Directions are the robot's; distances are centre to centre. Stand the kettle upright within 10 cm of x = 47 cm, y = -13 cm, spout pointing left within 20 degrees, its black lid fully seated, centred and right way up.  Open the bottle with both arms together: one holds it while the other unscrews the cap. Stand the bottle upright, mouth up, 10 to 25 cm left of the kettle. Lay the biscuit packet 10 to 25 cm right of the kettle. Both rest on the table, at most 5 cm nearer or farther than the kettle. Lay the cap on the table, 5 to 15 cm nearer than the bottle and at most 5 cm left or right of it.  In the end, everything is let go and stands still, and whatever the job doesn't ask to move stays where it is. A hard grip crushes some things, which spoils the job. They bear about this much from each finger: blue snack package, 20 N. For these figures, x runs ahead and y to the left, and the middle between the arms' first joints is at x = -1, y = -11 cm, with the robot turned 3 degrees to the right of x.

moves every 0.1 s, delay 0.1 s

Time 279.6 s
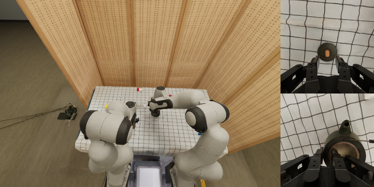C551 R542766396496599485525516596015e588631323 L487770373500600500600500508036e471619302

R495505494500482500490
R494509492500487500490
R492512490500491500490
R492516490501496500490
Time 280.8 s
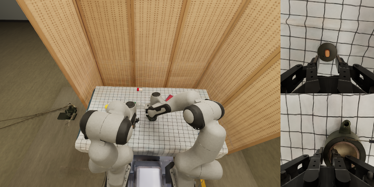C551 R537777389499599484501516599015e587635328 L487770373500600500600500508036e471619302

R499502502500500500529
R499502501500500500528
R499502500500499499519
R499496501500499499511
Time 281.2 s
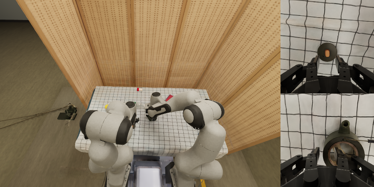C551 R537777389499599484501516599038e587635328 L487770373500600500600500508036e471619302

R499490503
R501481504
R501479502
R500482501
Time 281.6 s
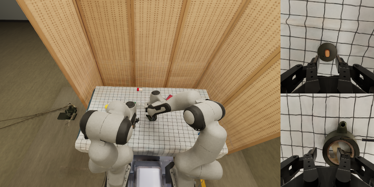C551 R537772391500599485500515599044e586633326 L487770373500600500600500508036e471619302

R499488501
R499495501
R500495501
R500494500
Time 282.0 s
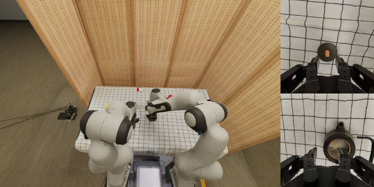C551 R537767391500599485500515599044e586631322 L487770373500600500600500508036e471619302

R500492501
R500492501
R500493501
R500493500
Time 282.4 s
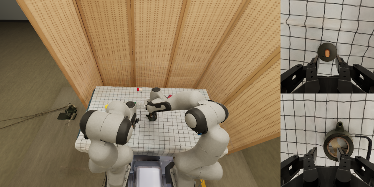C551 R537764392500599485500515599044e586630321 L487770373500600500600500508036e471619302

R500496500
hold
hold
hold
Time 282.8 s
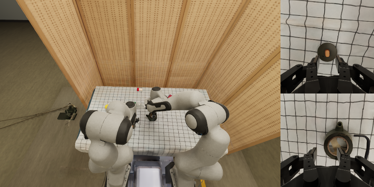C551 R537763392500599484500516599044e586629320 L487770373500600500600500508036e470620303

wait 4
R510500498500507500521 L500510500500499500500
R521500496501514500521 L500520499499498499500
R530500495501515499518 L500524500
R529500493501515498509 L499519502
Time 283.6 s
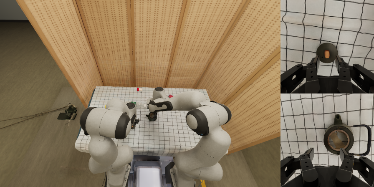C551 R543763391498599484513516598060e587628318 L487775372500600499600500509036e468621308

R525500493501515498500 L499511502
R527500494501515499500 L500508500
R528500493501515499500 L500506500
R528499494501514499500 L499504501
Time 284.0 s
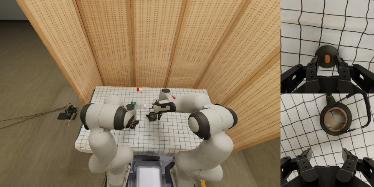C551 R554763388497599486536515592065e588625312 L487780372501600499600499509036e465624316

R527500494501514498500 L500502500501500501465
R527500494501515498500 L500501500501500501465
R527500494501515498500 L500501500500500500468
R528500494501515499500 L499501500500499500477
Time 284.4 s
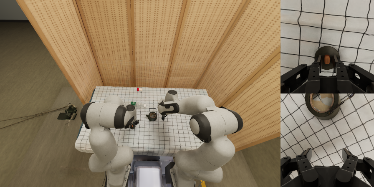C551 R566764386496599487556513582065e589623308 L487781372500600500600500509019e465624318

R528499494501515499500 L499500500500500500485
R527500494501515499500 L500501500500500500487
R527500494501515498500 L500495500499505500487
R526500494501515498500 L500490500499509500487
